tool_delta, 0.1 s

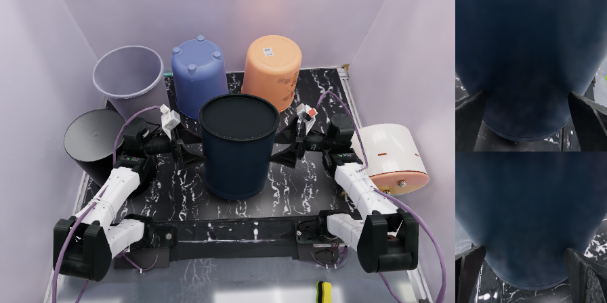R 137 710 388, -99 6 15, 16 37 91, 87. L -89 702 384, 98 7 20, 21 -35 -91, 88. Camera 937, -1 88 47, 100 1 0

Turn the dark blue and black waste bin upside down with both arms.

R495484509507503465498 L490517509490505538498
